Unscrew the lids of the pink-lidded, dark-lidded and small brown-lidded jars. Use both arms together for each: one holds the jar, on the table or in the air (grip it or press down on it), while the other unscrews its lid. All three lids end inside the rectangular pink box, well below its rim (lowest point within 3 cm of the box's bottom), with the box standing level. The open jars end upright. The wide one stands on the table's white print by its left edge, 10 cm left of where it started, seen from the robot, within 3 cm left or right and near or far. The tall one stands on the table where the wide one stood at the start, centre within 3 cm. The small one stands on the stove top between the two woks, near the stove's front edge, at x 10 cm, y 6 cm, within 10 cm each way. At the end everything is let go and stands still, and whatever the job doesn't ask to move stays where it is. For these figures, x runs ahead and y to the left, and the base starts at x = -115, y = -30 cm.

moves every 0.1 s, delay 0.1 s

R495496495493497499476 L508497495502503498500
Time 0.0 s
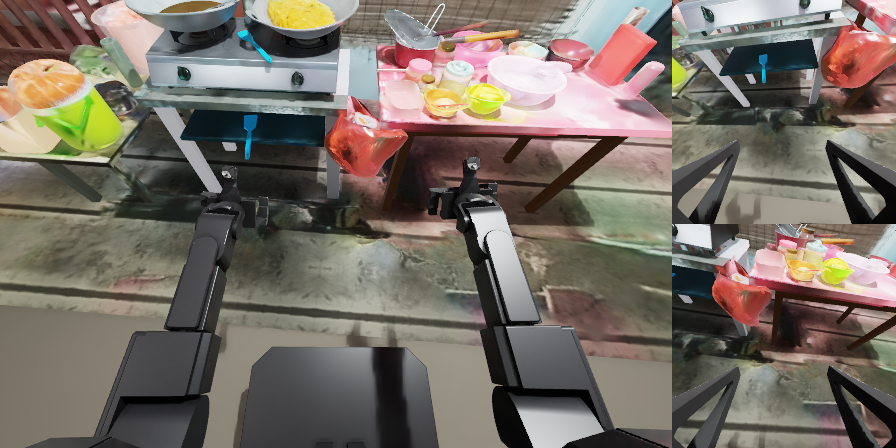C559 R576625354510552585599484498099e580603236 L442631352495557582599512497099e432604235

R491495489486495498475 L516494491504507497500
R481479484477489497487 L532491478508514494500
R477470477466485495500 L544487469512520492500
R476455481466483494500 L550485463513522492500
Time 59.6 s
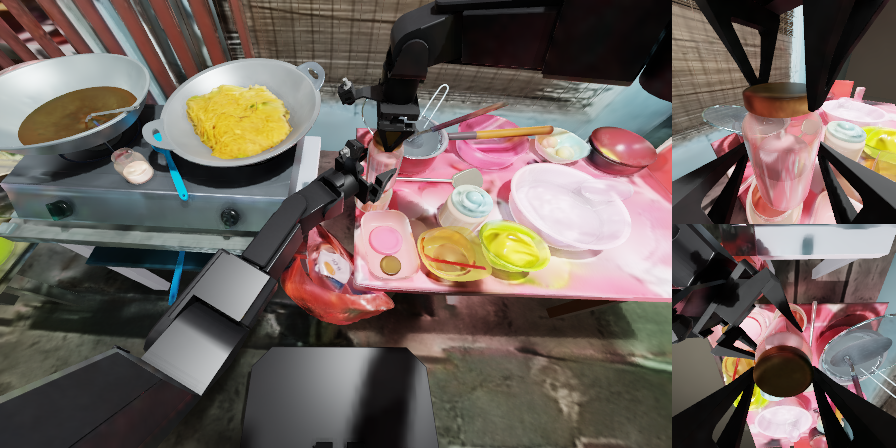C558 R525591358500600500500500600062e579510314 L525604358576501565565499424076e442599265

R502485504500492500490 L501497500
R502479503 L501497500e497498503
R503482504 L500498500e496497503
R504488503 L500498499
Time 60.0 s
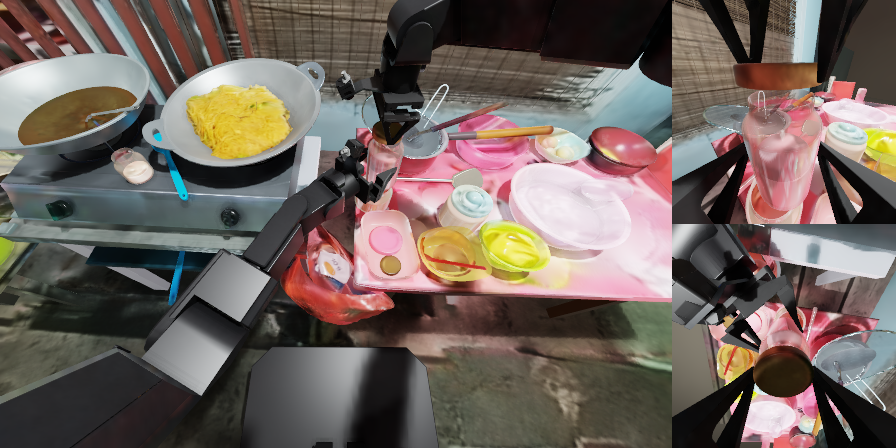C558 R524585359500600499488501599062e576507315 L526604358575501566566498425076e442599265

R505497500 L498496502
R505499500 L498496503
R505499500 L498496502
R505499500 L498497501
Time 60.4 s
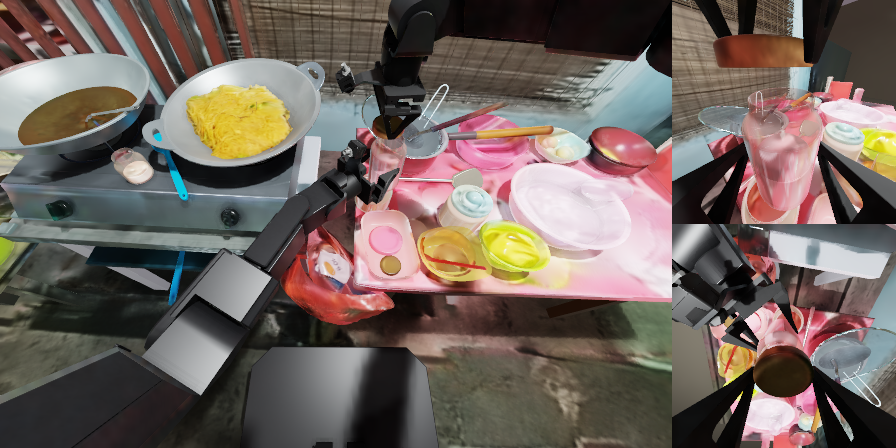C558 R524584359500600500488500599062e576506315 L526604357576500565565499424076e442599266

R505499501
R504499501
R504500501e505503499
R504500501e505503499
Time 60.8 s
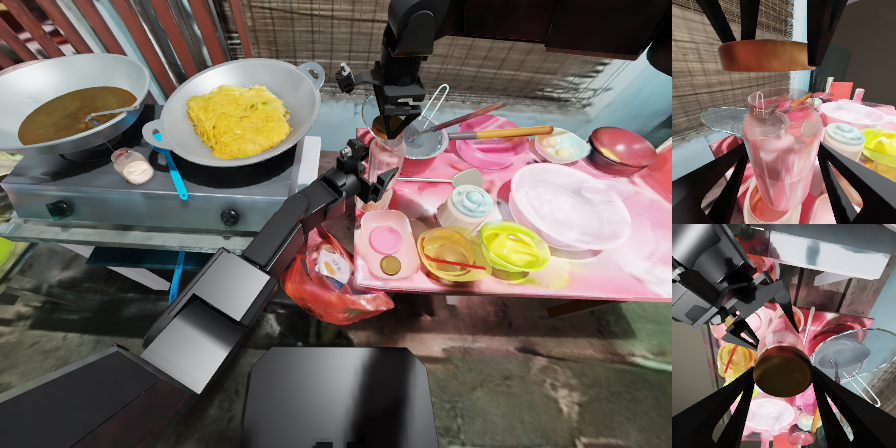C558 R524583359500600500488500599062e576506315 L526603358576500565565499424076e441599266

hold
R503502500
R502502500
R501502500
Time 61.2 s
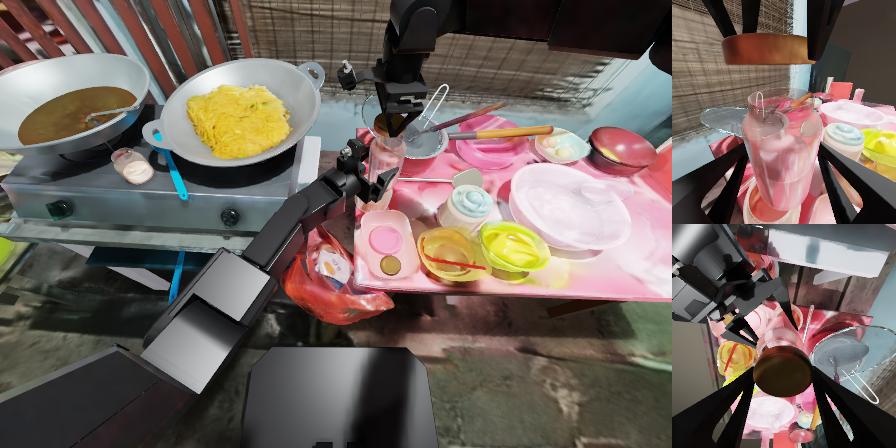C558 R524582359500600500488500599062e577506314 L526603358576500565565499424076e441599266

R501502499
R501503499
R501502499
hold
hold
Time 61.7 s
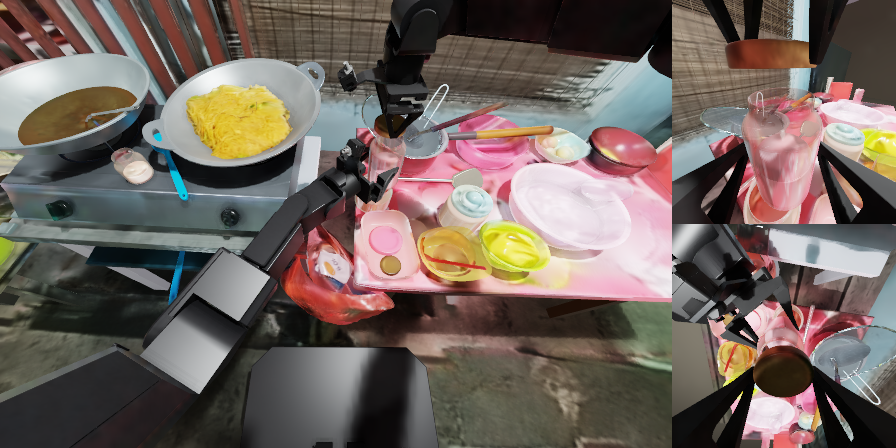C558 R525583359500600500489500599062e577506314 L526603358576500565565499424076e441599266

hold
L494500492
L487500484
R501501491 L471501464
R503502482 L460507448
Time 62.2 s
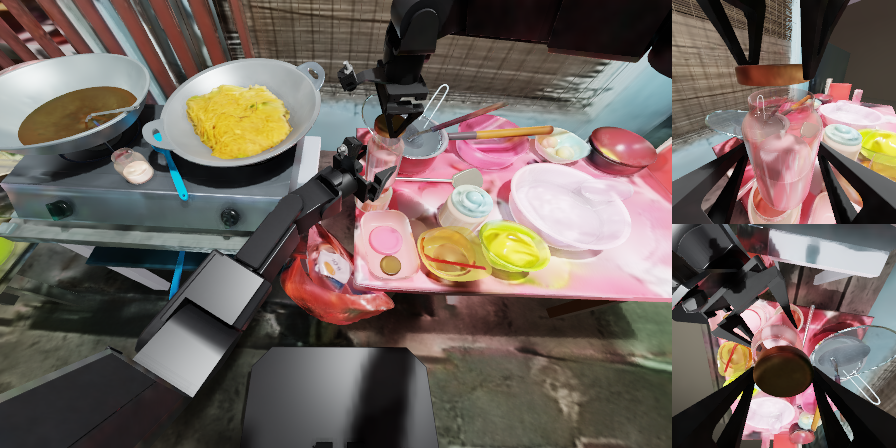C558 R525583359500600500489500599062e579506314 L523601354576499565565500424076e437599262

R507504461500499500490 L447506444
R508505446500500500490 L444499449
R507511436498497501490 L440495457
R505517438498496501490 L439495462
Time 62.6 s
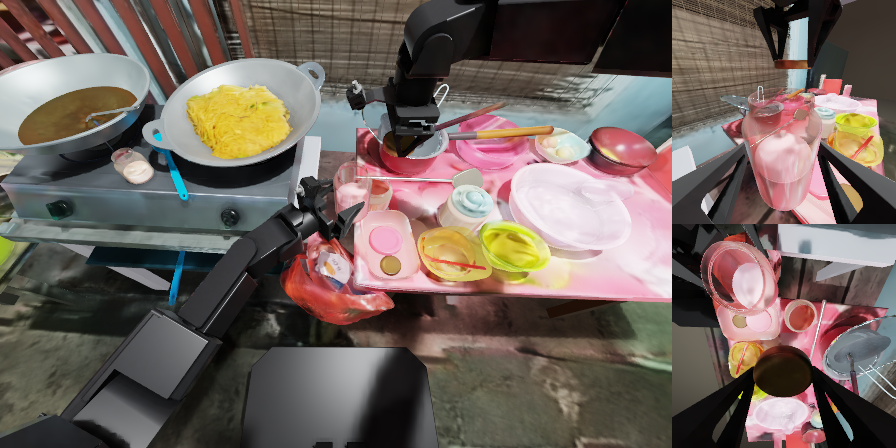C558 R529585346500600502494498600062e589507310 L504604333577501564564498423076e420600241

R502538452498496500490 L450499473
R501554465498497499490 L463501481
R500566476497499499490 L483501490
R499568481497498499490 L494500496
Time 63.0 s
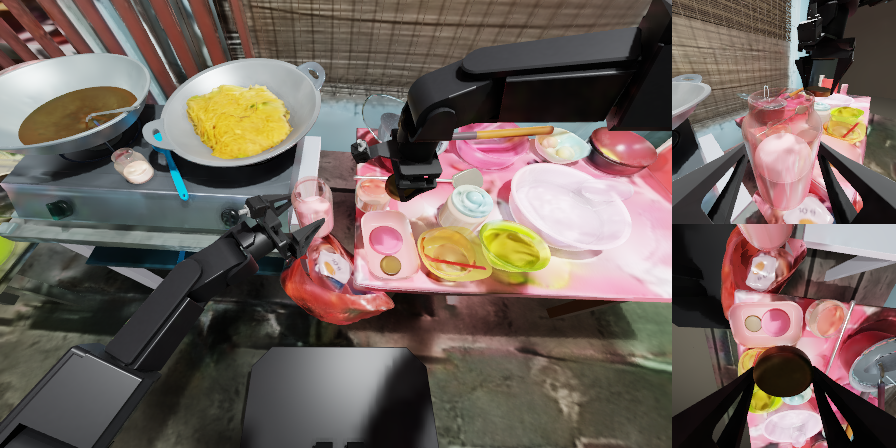C558 R531601331499600502492498600062e596516308 L486603324576500565565500424076e406595230

R499567487 L497501499
R497565492e485547501 L497501499
R497556496e485542499 L497501499
R496551497 L499501499
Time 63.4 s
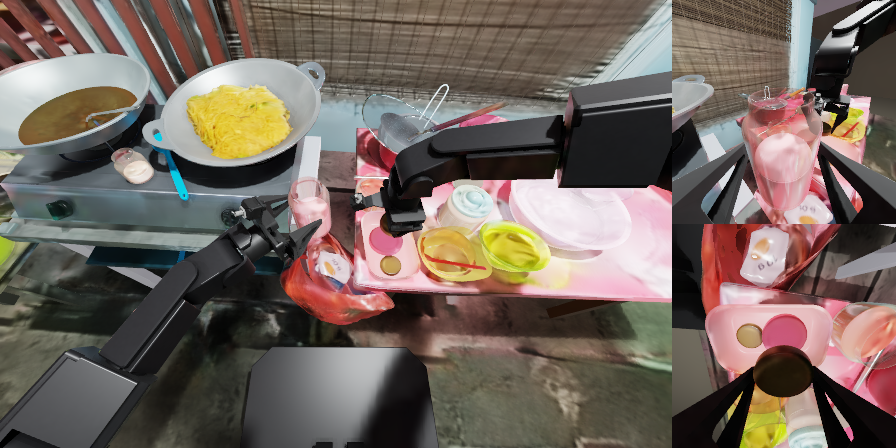C558 R532627326500600501490500600062e592533308 L485603323576500565565500424076e406594229

R495534504
R496524503
R497514501
R497508500
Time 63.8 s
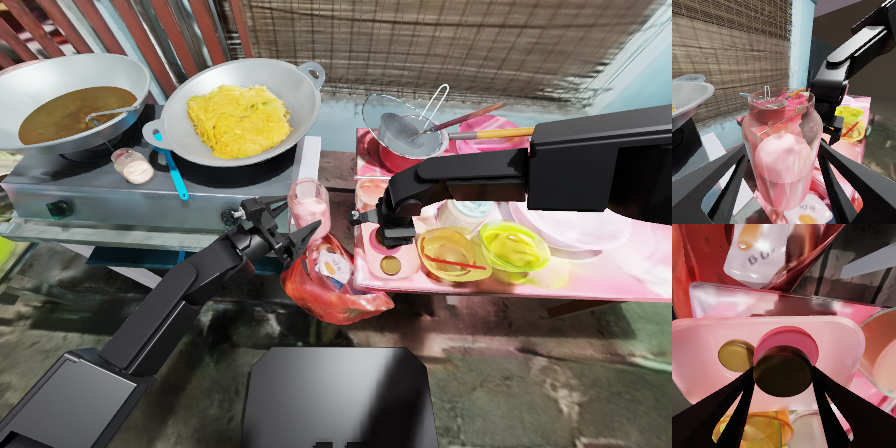C558 R531640327500600500492500600062e589542308 L485603323576500565565500424076e406594228

R495503500500499500515
R495502499500499500515
R495501498500499500513
R495501498
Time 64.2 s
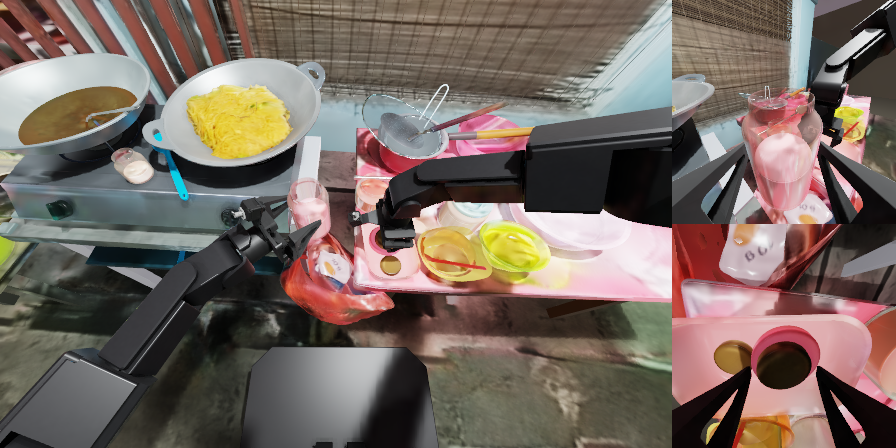C558 R532641327500600500493500600074e588543308 L485603323576500565565500424076e406594228

R495501498
R495501498
R497500500
R500494500
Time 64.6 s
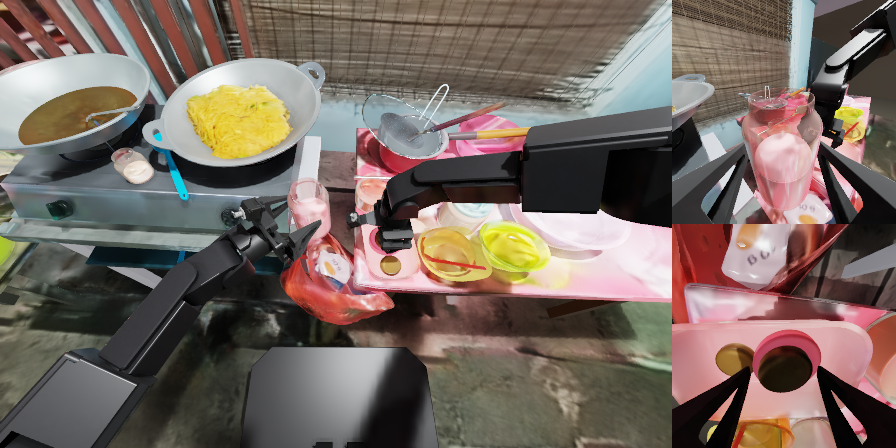C558 R531641326500600500491500600075e587543308 L485603323576500565565500424076e406594228

R502488502
R503464503
R502443504
R503422511503500502500
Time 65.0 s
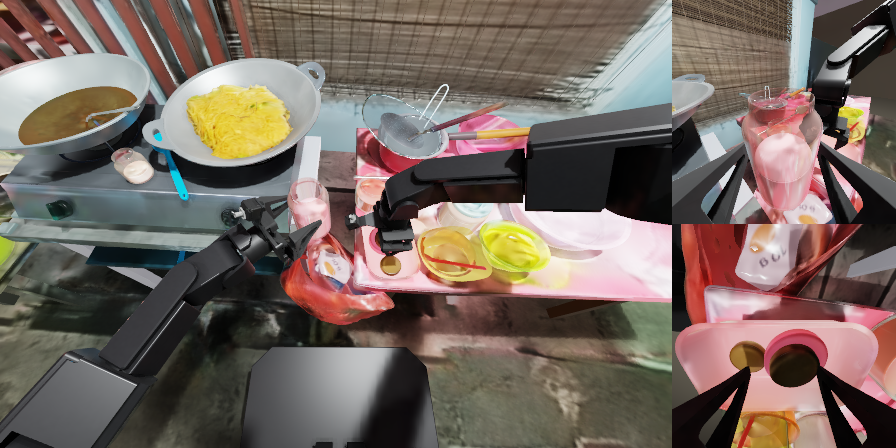C558 R530636324501600497491503600075e589540308 L485603323576500565565500424076e406595228

R501416511503500502500e530459493
R498416506503499503500e526461492 L509500505
R497419504502499504500 L518500510
R499422516503498501518 L539500521
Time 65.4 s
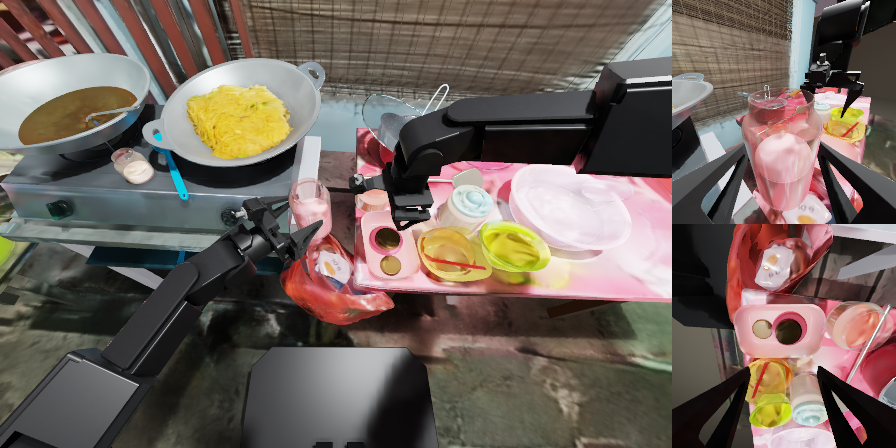C558 R531607325501600497492503600075e597526307 L487603323575501566566499425076e408596230

R497427528504498502518 L555499532
R493447546504499501510 L562497541
R491464561504500501500e469466513 L558500544
R487481567503502500500e457476518 L548504550
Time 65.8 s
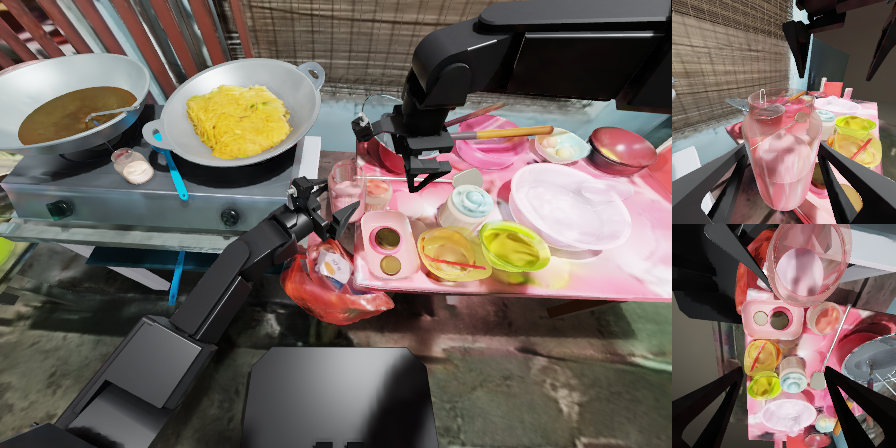C558 R529585335499600497486503599092e596512308 L507602336576499565565498424076e423601243

R493488568503503498500 L543505553
R496499552502505500500 L535506544
R499505537502505500500 L529506534499501503490
R503516517 L518507517499501503490
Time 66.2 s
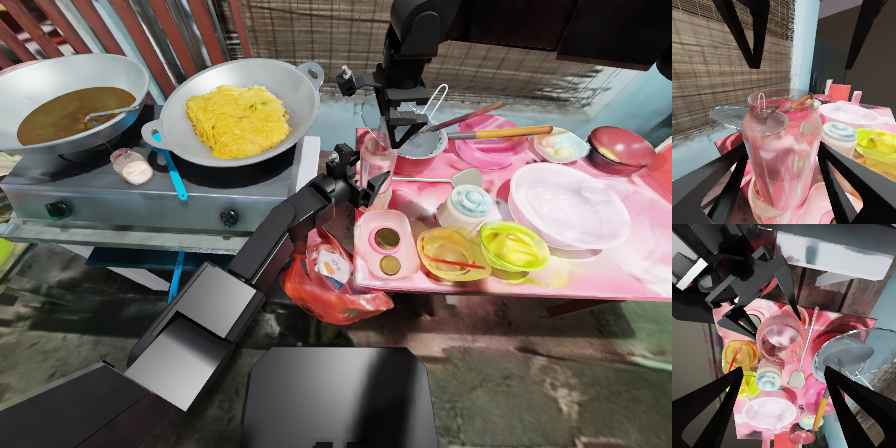C558 R524582356500600500487500599092e581508314 L522602354575499566566498425076e438600261

R501525506 L509505509
R500522499 L504503502
R499515500 L503501501
R498504502 L504499501
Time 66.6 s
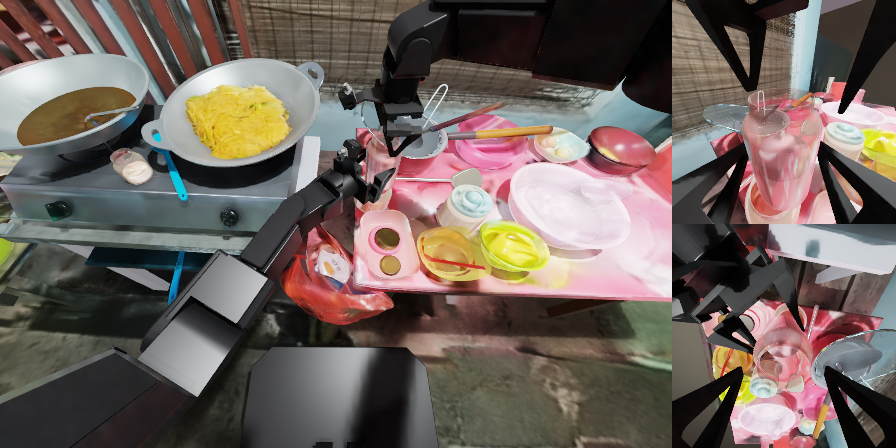C558 R525591358500600500488500599092e578513315 L524604357575501566566497425076e441599265

R498500501 L503498501
R499498501 L502498502
R499498501 L501499501
R499498501
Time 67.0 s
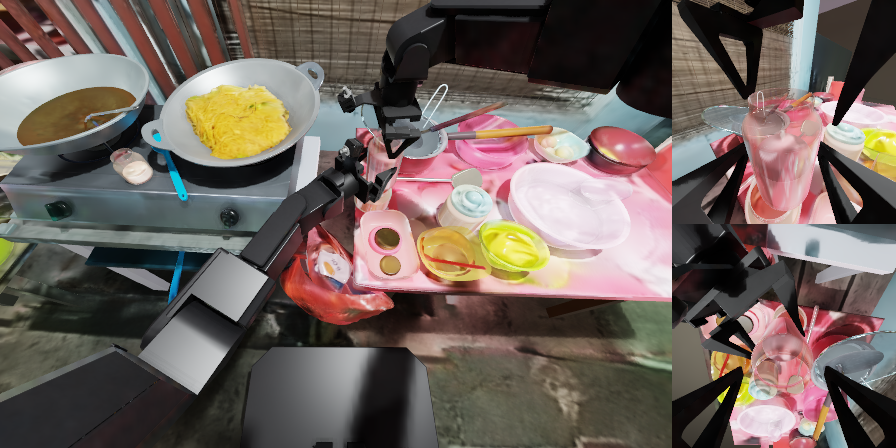C558 R525592359501600500488500599092e577514315 L525603358576501565565499424076e441599266

R499498501
R499498501
R499498501
R498498500
R499498500
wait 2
R499499500500500500460
R500499500500500500460
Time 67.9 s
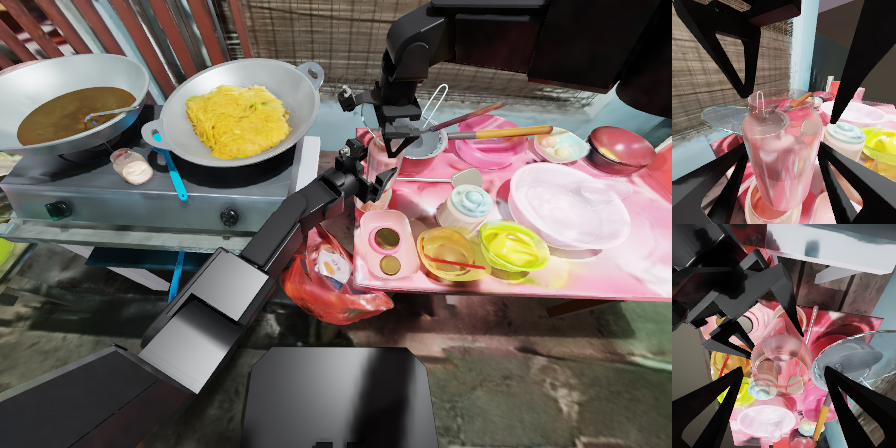C558 R525592359500600500488500599085e577514315 L525604358576501565565499424076e441598266

R500499500500500500460
R500499500500500500481
R500499501501501500484
R500499501500501500484
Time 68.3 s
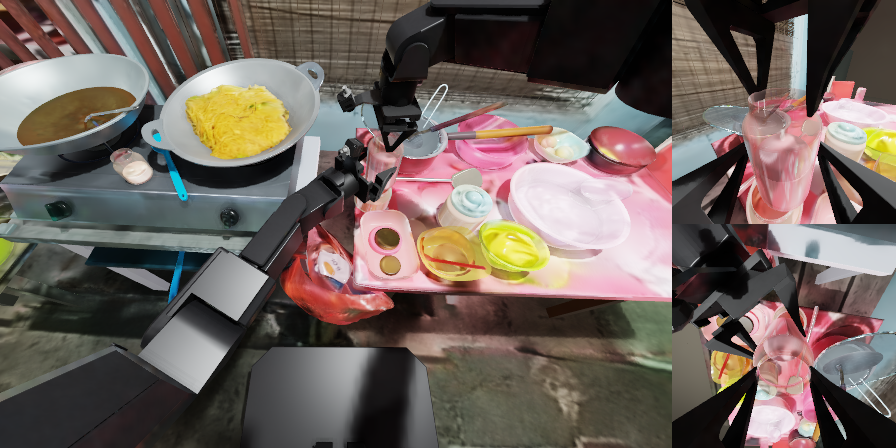C558 R525592359500600500488500599055e577514315 L525604358575501566566499425076e441598266

R501499501500500500484
R501499501
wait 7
L500499500500500500525
L500499500500500500525
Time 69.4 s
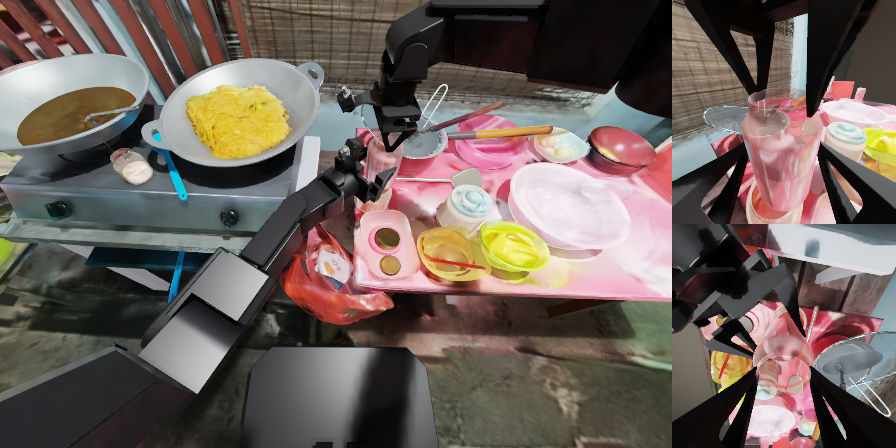C558 R525592359501600500488500599055e577514315 L525604358576501566566499424078e441598266

L500499500500500500521
hold
hold
hold
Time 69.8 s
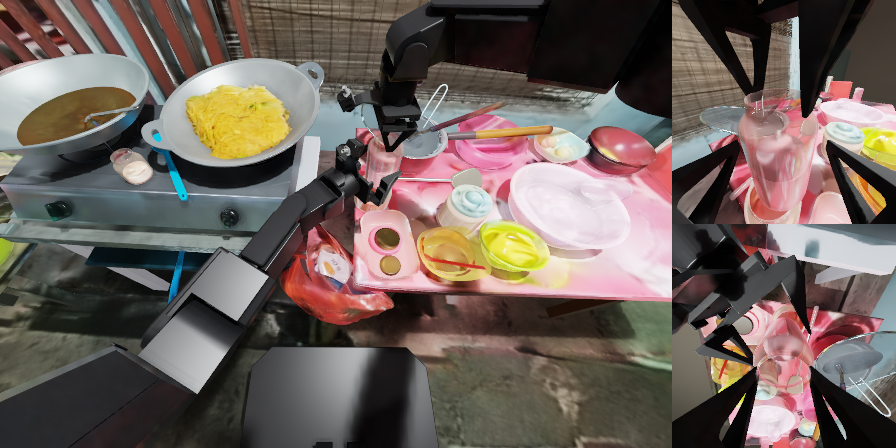C558 R525592359500600500488500599055e577514315 L525603358576501565565499424100e441598266

hold
L494500496
L489500492
R508500500 L475498480
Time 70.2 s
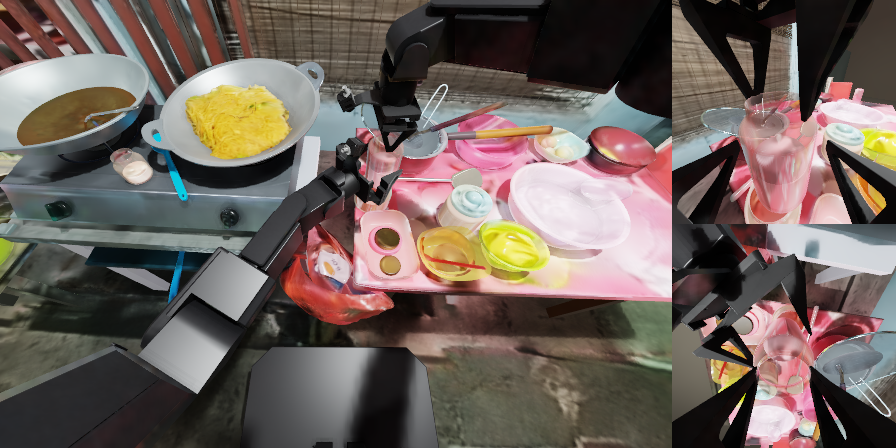C558 R525592359500600500488500599055e578514315 L526602357576500565565500424100e440599265

R515499500 L460503470
R536501501 L449502464
R557503502 L448495465
R562513502500503500490 L462491473
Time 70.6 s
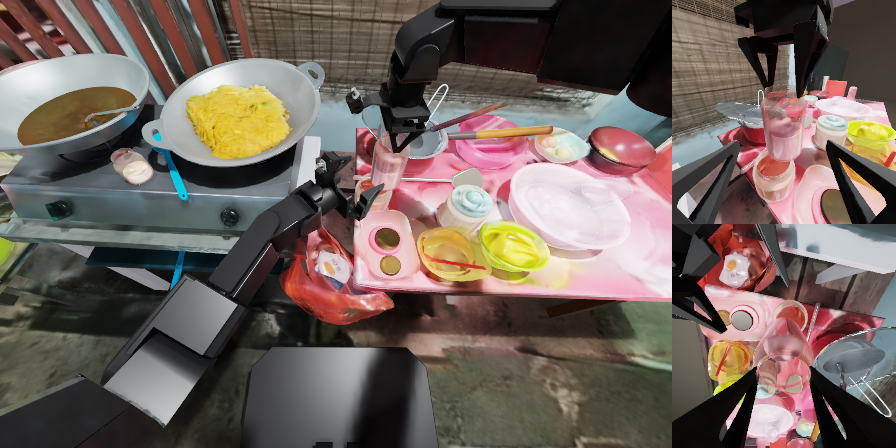C558 R531593359500600500486500599055e581514314 L513602345576501564564499424100e430601254

R553521502 L474494483
R528538497 L487497493
R514550497e503537498 L493500497
R505549495e496537499 L496502499
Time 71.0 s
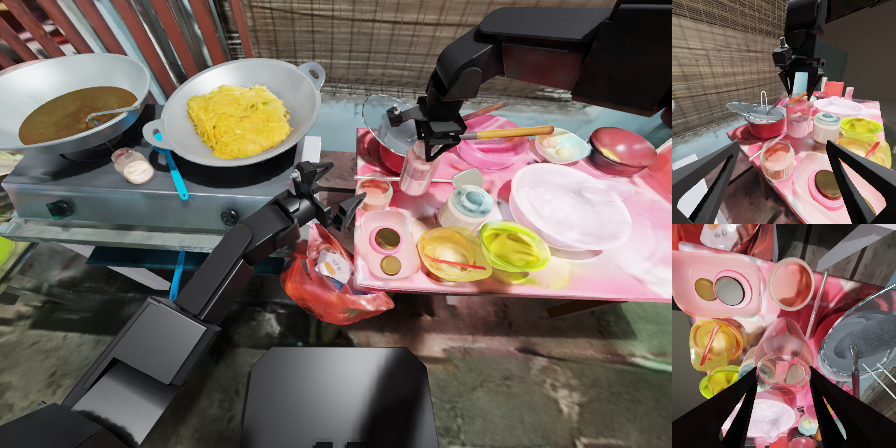C558 R549603360501600502486498599055e590519310 L505599340576500564564501424100e422600247

R499542497498502502490 L496503499
R494525500 L495503499
R494512502 L495503499
R498504503 L496502500
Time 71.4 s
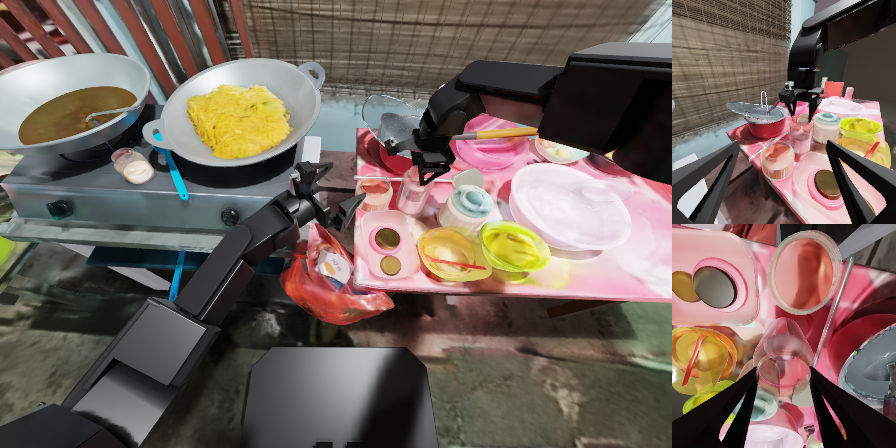C558 R550618358500600499488501599055e589530310 L505600339576500565565500424100e422600246

R500502502 L497500501
R499501500500500500526 L498500501
R498501500500500500526 L498501500
R498501499500500500520
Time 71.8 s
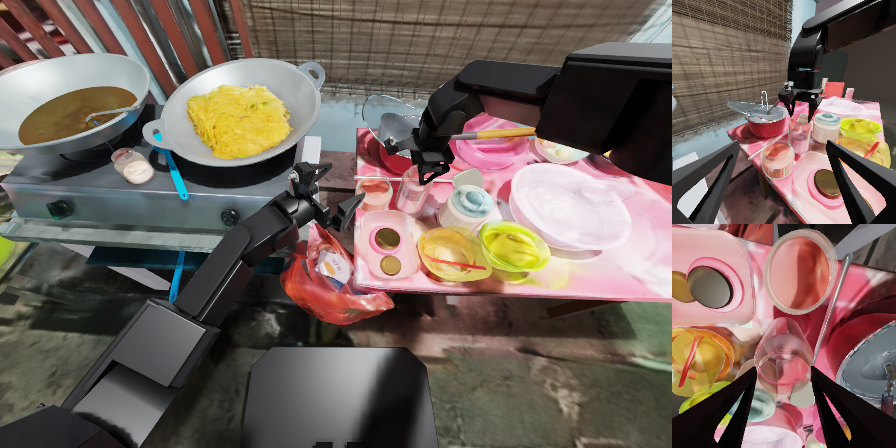C558 R550618359500600500488500599068e588530311 L504600339576500565565499424100e422600246

R498501499
R498502499
R498502498
R500502499
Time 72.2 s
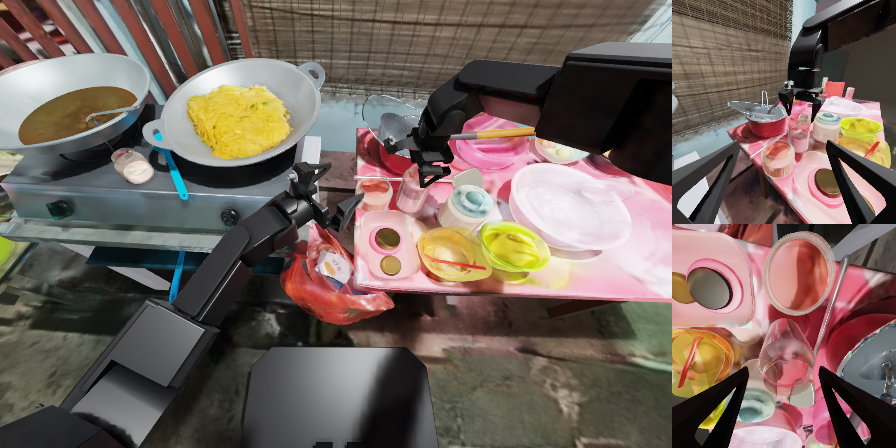C558 R549618360500600500488500599079e588530311 L504600339576500565565499424100e422600246

R502495500
R504487503
R505466502500500500521
R506448501501501500521
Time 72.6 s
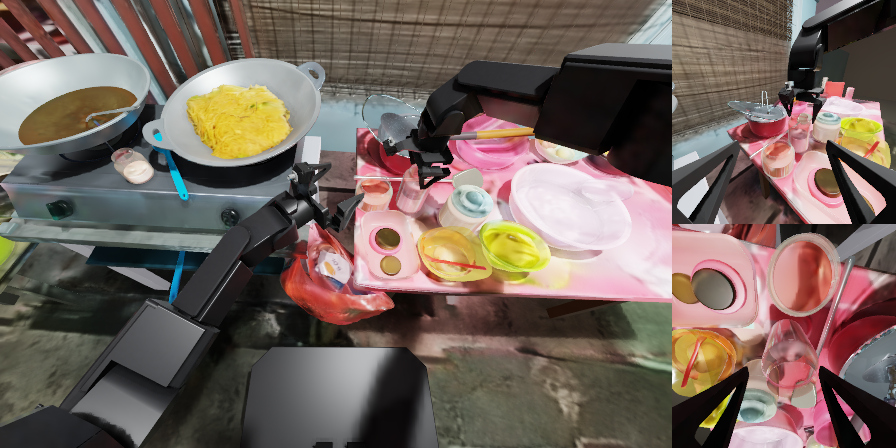C558 R549617358500600498488502599083e589529310 L504600339576500565565499424100e422600246

R507436497504500501512
R508439489503500500500
R505460485
R502476490502497500500e515489492
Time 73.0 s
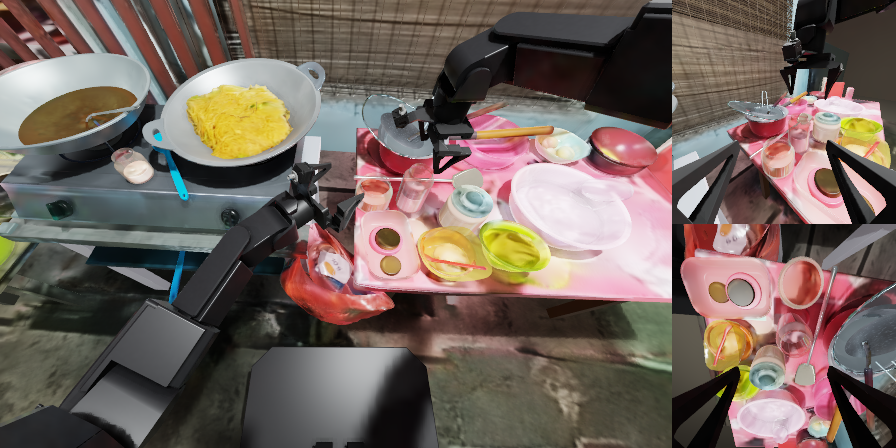C558 R549597355499600499490501599099e596520308 L504600339576500565565499424100e422600246

R504488495e510497494
R504492499
R505497499
R505497499
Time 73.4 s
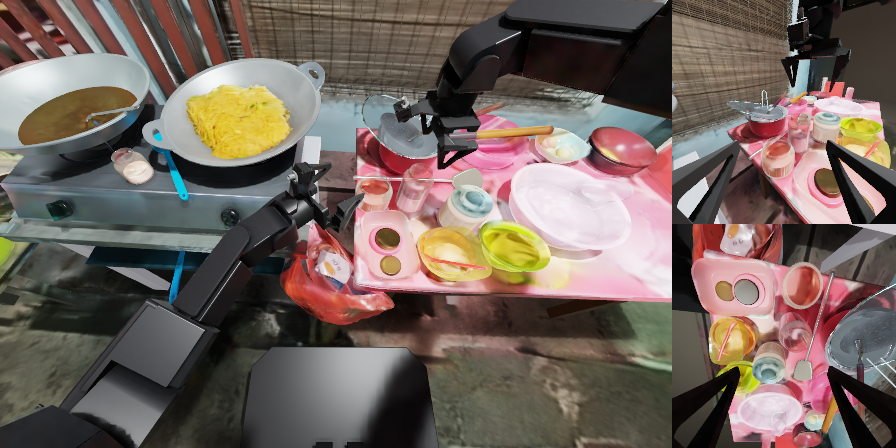C558 R549593354500600500487500599099e599517306 L504600339576500565565499424100e422600246

R505497499
R505497499
R505497500
R502497500
R500498500
hold
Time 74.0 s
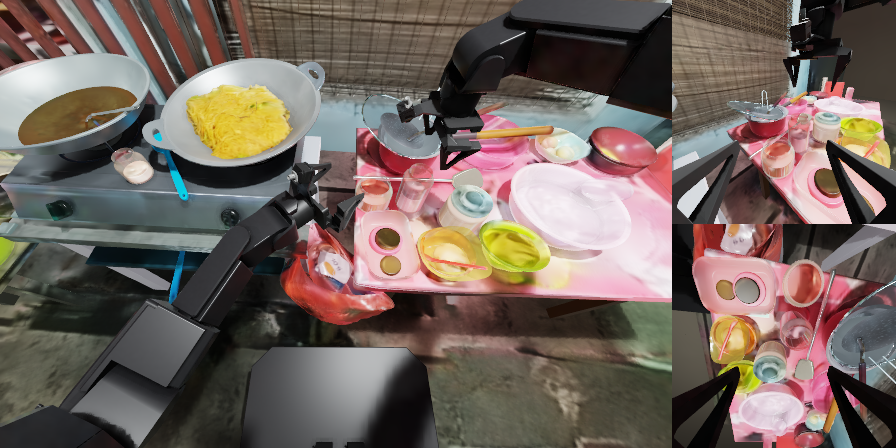C558 R550593353500600500488500599099e600517306 L504600339576500565565499424100e422600246

hold
hold
hold
hold
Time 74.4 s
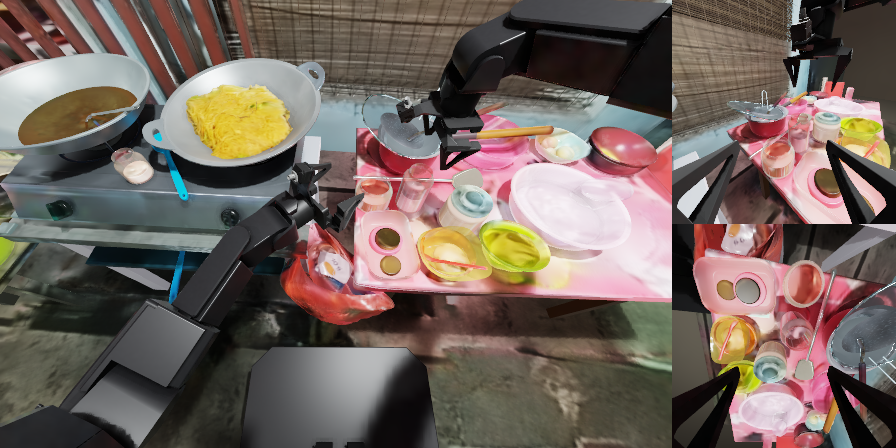C558 R550593353499600500488500599099e600517306 L504600339576500565565499424100e422600246

hold
hold
hold
hold
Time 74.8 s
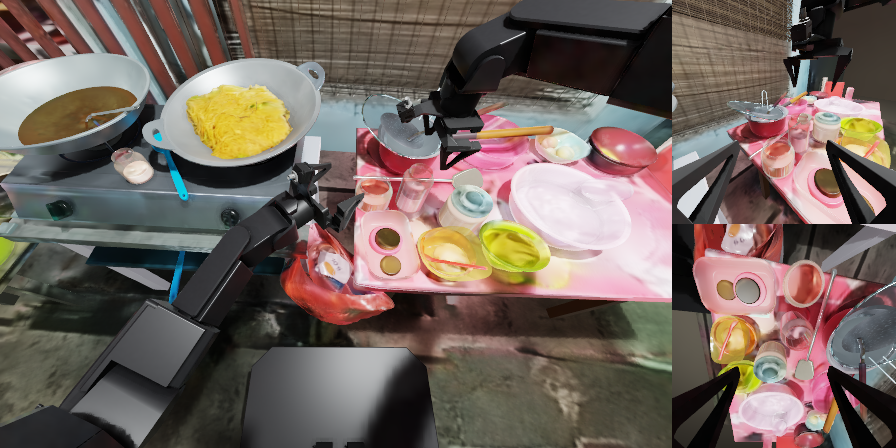C558 R550593353499600500488500599099e600517306 L504600339576500565565499424100e422600246

hold
hold
hold
hold
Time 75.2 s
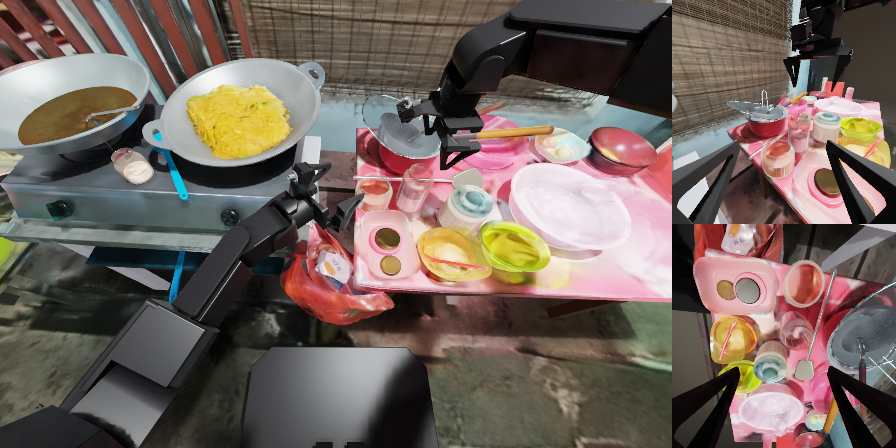C558 R550593353499600500488500599099e600517306 L504600339576500565565499424100e422600246

done
